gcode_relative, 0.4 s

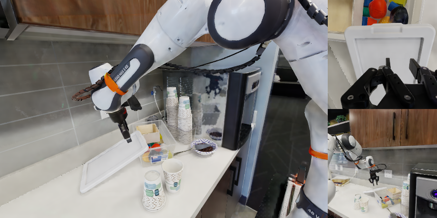R 660 149 176, 3 -27 -96, -91 39 -14, 40. Camera 90 462 527, 68 -66 -33, -71 -71 -4

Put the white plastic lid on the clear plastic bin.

G91 G1 X-23.8 Y60.1 Z-24.7 A-6.7 B0.2 C2.2 S40.1
